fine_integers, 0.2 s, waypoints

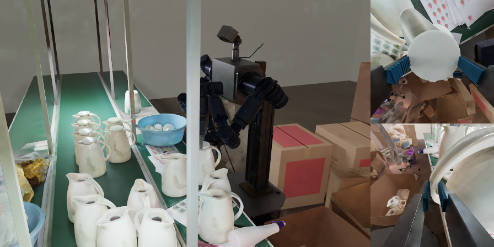R 204 239 133, 14 90 -41, 99 -15 -1, 14. L 309 247 218, 0 0 -100, -53 -85 0, 77. Camera 950 1741 926, -32 -88 -34, -94 34 0
20376,23889,13252,-16522,-14058,-10603,1406,30922,24692,21834,30158,-8689,-15,7690

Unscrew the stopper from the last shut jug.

20269,23811,13286,-16469,-14109,-10660,622,30922,24692,23334,30925,-5373,-34,3604
